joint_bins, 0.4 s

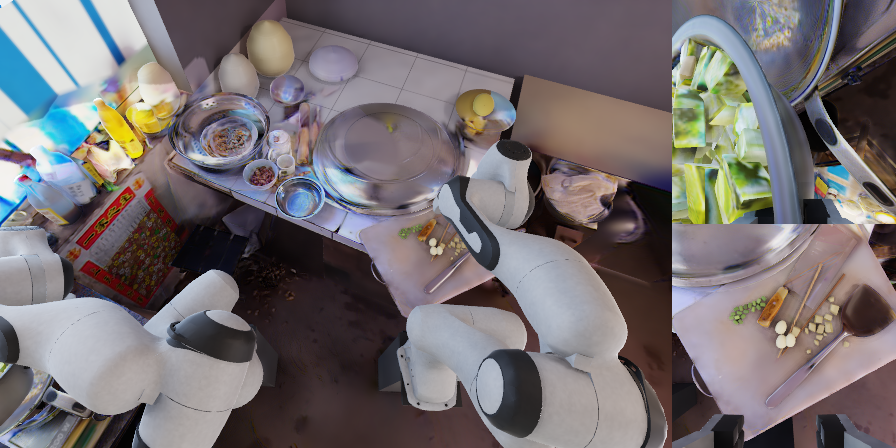R joints -1 -42 -9 -161 -6 119 42, 312 -365 315, 0 1 -100, -4 -100 -1, 38. L joints 52 -52 25 -162 67 88 69, -108 616 370, -77 11 -63, 25 -85 -46, 12. Camera -176 -14 1142, 48 0 -88, 4 -100 2

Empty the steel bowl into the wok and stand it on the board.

128 128 128 128 128 128 128 129 128 154 119 136 128 105 142 0
